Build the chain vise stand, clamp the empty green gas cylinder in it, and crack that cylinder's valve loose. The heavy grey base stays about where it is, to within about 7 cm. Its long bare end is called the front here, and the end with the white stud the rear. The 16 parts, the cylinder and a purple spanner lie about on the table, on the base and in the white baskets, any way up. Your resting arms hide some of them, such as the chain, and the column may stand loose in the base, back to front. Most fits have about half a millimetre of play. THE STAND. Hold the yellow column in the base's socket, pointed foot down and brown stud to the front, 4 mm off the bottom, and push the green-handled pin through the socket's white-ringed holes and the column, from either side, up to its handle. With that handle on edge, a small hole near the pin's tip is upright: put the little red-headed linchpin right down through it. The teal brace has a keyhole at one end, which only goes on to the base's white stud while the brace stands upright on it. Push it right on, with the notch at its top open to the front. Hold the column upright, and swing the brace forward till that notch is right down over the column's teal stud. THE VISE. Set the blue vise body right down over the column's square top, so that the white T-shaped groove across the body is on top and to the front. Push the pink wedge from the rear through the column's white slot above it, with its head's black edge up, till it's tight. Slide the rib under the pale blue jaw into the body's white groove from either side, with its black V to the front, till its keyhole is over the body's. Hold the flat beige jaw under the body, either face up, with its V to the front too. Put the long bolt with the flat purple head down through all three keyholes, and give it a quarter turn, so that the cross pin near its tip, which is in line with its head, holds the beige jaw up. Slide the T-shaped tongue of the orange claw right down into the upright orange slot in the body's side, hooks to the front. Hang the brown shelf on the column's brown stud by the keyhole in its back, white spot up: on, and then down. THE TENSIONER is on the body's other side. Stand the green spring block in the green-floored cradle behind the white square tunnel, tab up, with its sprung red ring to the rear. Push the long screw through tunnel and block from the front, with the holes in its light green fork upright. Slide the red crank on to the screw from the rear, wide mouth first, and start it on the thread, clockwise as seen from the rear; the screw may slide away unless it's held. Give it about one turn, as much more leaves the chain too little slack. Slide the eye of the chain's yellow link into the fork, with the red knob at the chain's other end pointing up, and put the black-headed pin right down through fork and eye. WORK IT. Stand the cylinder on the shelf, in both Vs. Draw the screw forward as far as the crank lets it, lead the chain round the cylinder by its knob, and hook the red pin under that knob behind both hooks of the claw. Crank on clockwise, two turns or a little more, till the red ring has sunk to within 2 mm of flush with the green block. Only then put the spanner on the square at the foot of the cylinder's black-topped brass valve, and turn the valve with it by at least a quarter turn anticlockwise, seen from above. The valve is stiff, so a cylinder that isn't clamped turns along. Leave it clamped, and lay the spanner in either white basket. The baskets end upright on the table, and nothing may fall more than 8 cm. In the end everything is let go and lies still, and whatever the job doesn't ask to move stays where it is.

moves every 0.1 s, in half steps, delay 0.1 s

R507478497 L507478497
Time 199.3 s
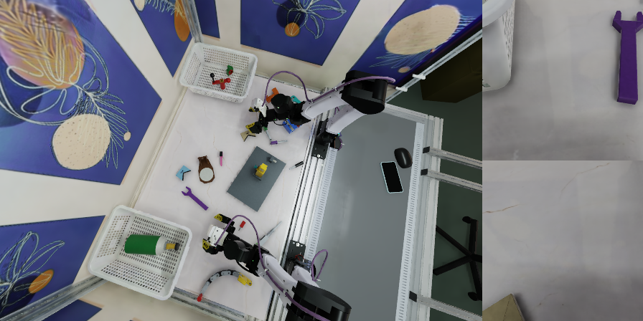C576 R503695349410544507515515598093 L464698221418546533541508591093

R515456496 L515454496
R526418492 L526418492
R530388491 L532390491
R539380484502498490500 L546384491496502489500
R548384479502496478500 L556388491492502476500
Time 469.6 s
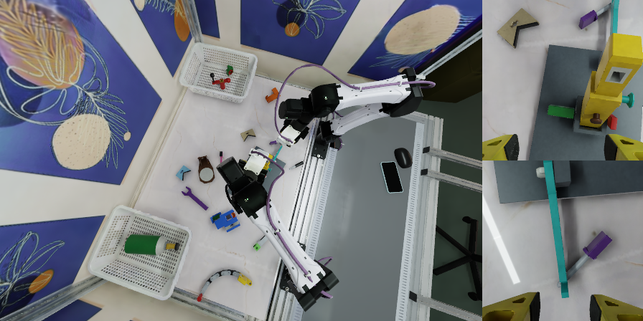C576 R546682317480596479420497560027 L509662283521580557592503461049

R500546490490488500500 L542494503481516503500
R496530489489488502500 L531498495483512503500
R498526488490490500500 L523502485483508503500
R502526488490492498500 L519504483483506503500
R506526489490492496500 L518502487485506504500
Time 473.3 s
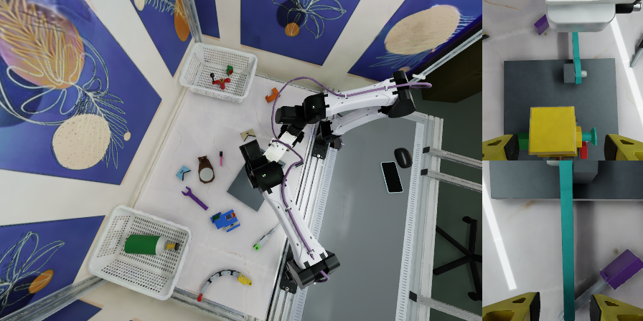C576 R547695316482595473415499553027 L524669290527586543584501446049

L502510511
L502510511
L502508511
L501502508
L501500506
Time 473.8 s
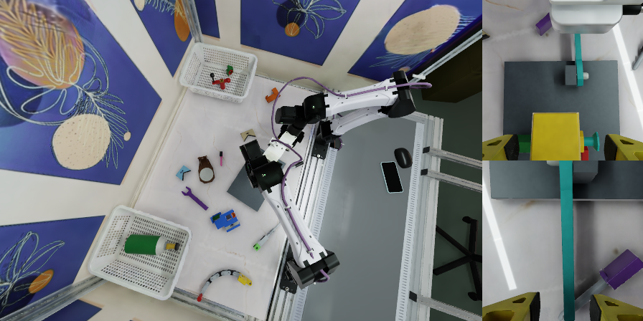C576 R547695316482595473415499553027 L524670291526586544585501448049

hold
hold
hold
hold
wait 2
L502500498500500500460
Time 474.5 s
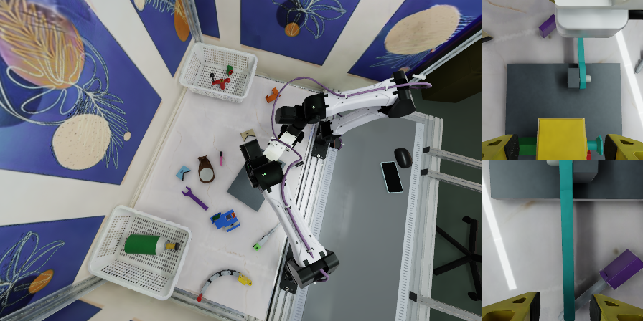C576 R547695316482595473415499553027 L524670291526586545586501448049

L502500498500500500460
L502500498500500500472
L502500500500500500479
L502498500500500500479
L502500498500500500479
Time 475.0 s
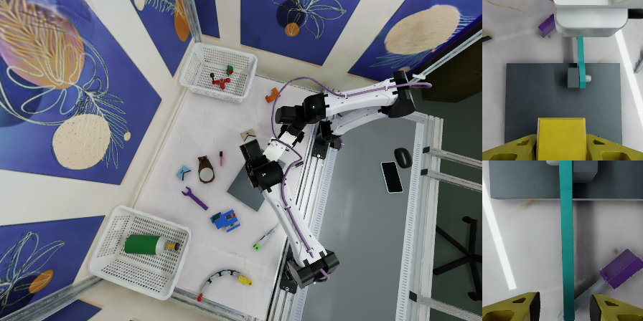C576 R547695316482595473415499553027 L524670291526586544586501448022

L502500498
L502500498
L502500498
hold
L499498494505500497490
L496496489511500494490
L492496487516500490490
L492494485518502487490
L491494482519502485490
L491494482518502487490
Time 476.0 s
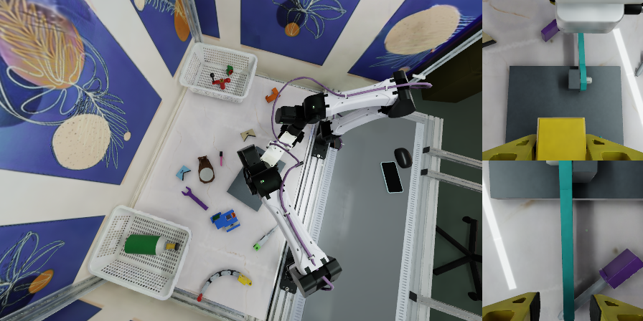C576 R547695316482595473415499553027 L523670290528582551586502449022

L491496480520504487490
L491496480520504487490
L491496480518504487490
L493498483516504488490
L494498485514504490490
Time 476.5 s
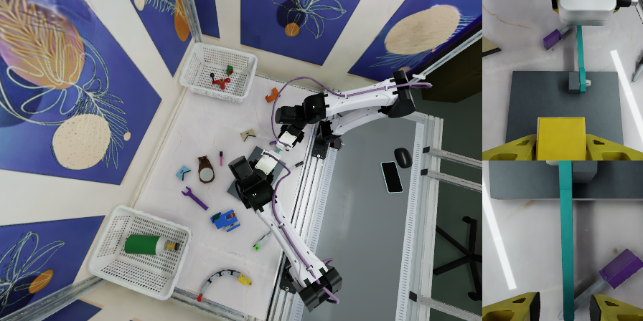C576 R547695316482595473415499553027 L521669286534573560586501450022

L494498485513504492490
L494498485516504490490
L494498485513502492490
L498498489511504494490
L501500494507502497490
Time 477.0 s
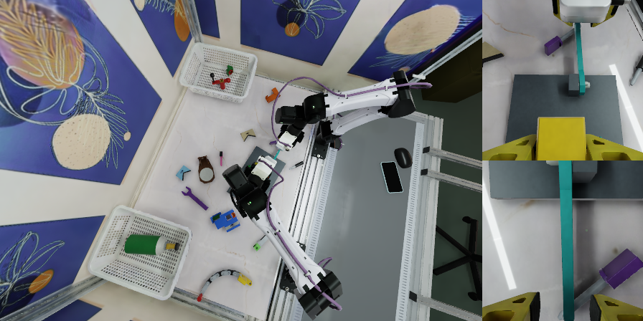C576 R547695316482595473415499553027 L519669283537566565586501450022

L499500496
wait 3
R497512495
R493526493500498502500
R489536490
R489546490
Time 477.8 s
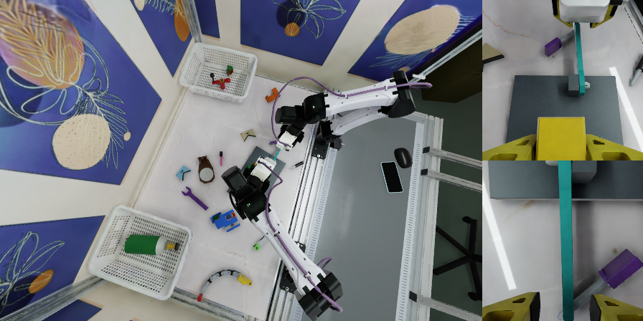C576 R547695316482595473415499553027 L519669283537565566586501450022

R492548489
R491542490
R491536490
R493536491
R496538489
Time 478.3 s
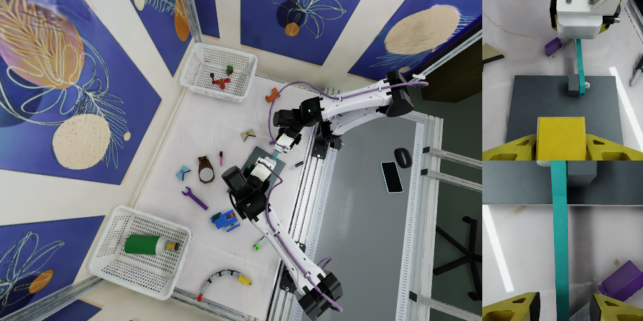C576 R545700315482594473415498552027 L519669283537565566586501450022

R498540489
R497536491
R499530492
R499524494
R501522494
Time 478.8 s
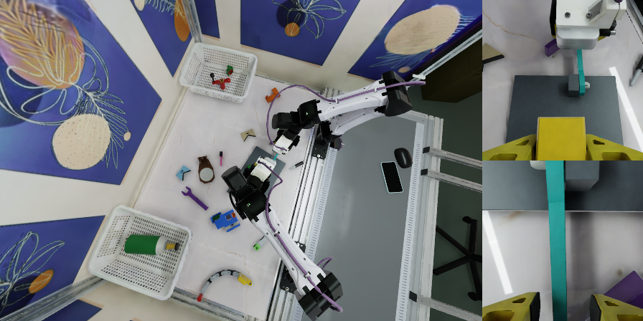C576 R544702314481594473415498552027 L519669283537565566586501450022

R503522494
R505522495
R505518497
R500510498
R498504500
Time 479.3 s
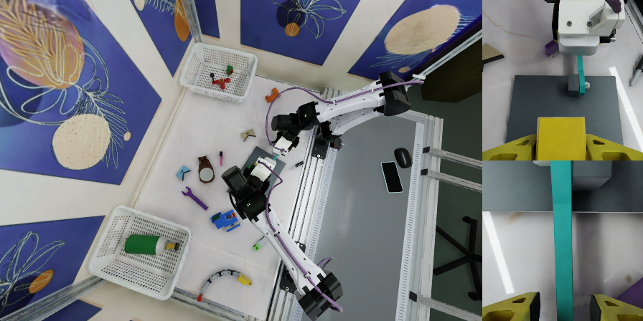C576 R545705314482595473415499553027 L519669283537565566586501450022

hold
hold
R502500500500498500495
R502500500500498500495
R502500500500498500495
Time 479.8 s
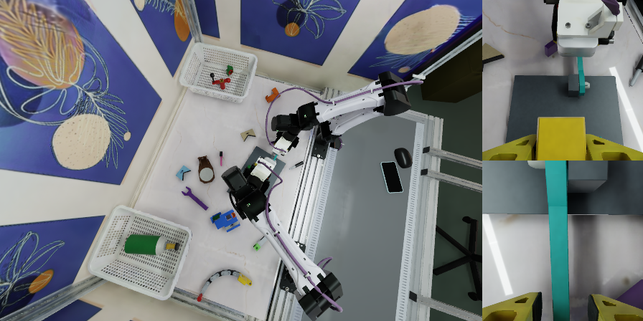C576 R544705314482594473415499553023 L519669283537565566586501450022

R502500500500498500495
R502500500500498500495
R502500500500498500495
R502500500500498500495
R502500500500498500495
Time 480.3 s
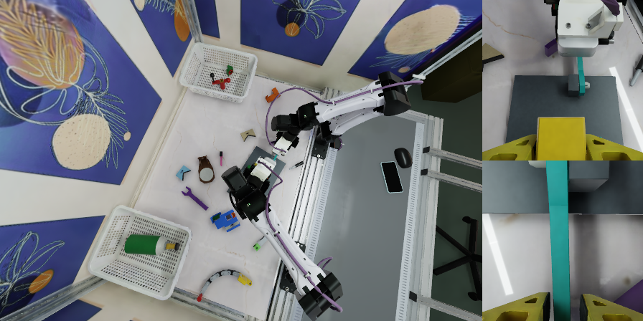C576 R544705314482595473415499553015 L519669283537565566586501450022

R502500500500498500495
R500500500500500500495
R500498500500500500495
R500498500500502500495
R498498502500502500495
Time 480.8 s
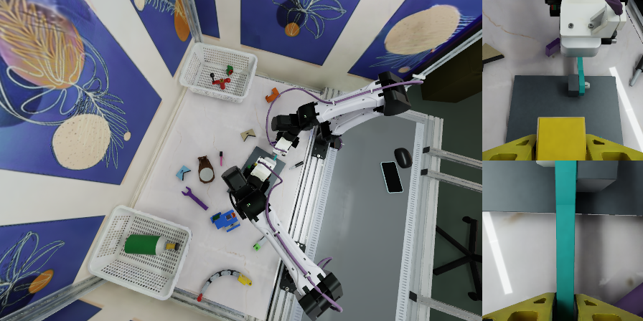C576 R545705313482594472414499551008 L519669283537565566586501450022

R498498502500502500495
R498498502500502500508
hold
hold
hold
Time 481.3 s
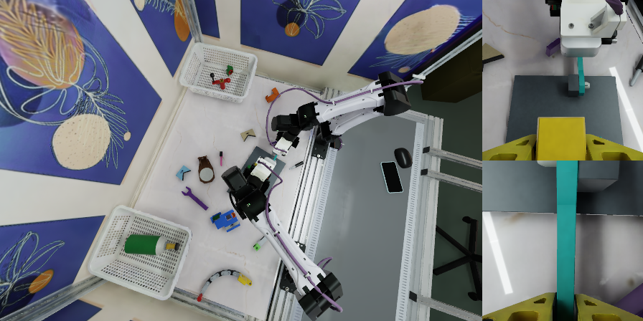C576 R545705313483594472414499551008 L519669283537565566586501450022

hold
R498484498495504503500
R496468497491504507500
R495454493484504510500
R490442488480504513500
R485434481477502517500
R480428476477500518500
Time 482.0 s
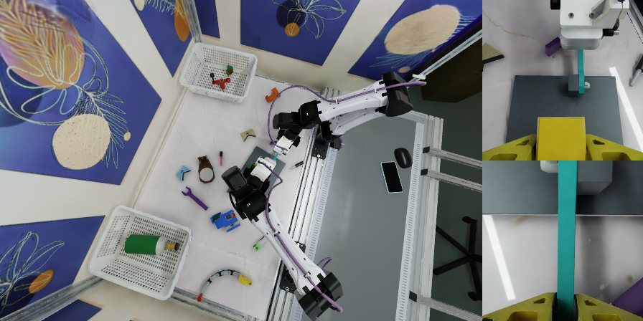C576 R545703313481593469415500553008 L519669283537565566586501450022

R475426470477498518500
R473426465472498520500
R469426456470498521500
R462424449468496525500
R455422440465496527500
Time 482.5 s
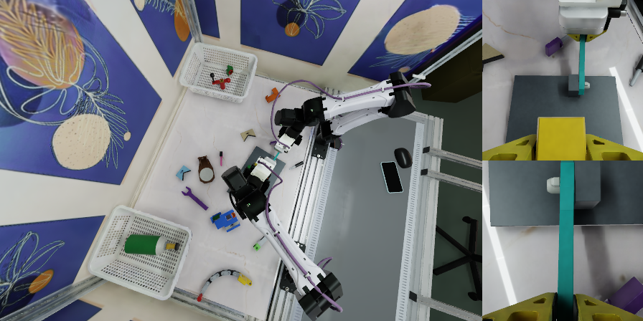C576 R545698312478591465416501555008 L519669283537565566586501450022

R448418435463494530500
R441418426458492536500
R433416416455490539500
R428416409450490545500
R421414402446488548500
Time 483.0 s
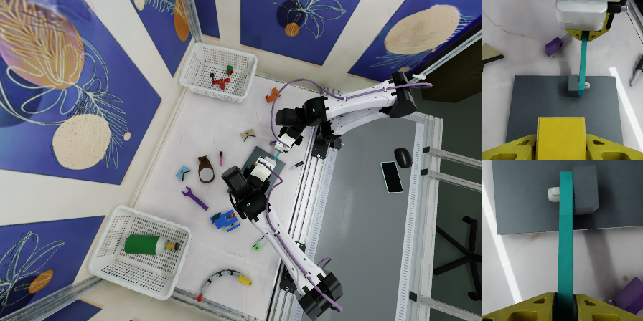C576 R545696311477590464419503559008 L519669283537565566586501450022

R423416402446486548500
R423416402446484548500
R422416404446482548500
R422416404446482548500
R422416404446480548500
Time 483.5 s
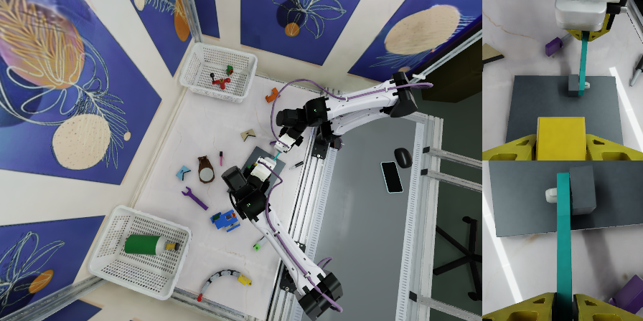C576 R545696311476591465421503561008 L519669283537565566586501450022

R422416404446480548500
R422416404446480548500
R422416404446480548500
R423416402446480548500
R422416404446480548500
R422416404446480548500
R423416402446480548500
R422416404446480548500
R500500500500500500500
hold
R498498498
R499496496
R498498500500496502509
R500498502
R499498506502492502500
R501500506504490501500
R502500511504488501500
R502500512504488499500
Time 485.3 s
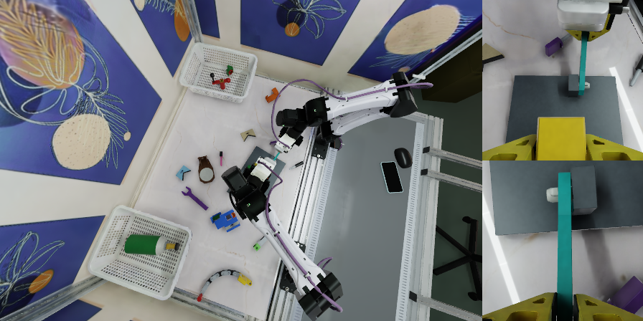C576 R545696311476591465419501559008 L519669283537565566586501450022

R502500514506488499500
R501498516508488501500
R503490519506490501500
R506486523506492501500
R510478526504494501500
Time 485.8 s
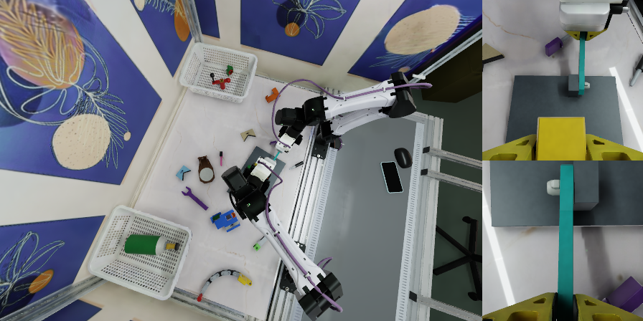C576 R545697312477591464416500554008 L519669283537565566586501450022

R512474528
R513476522
R509480518506498501500
R508484515506498501500
R508484515506500501500
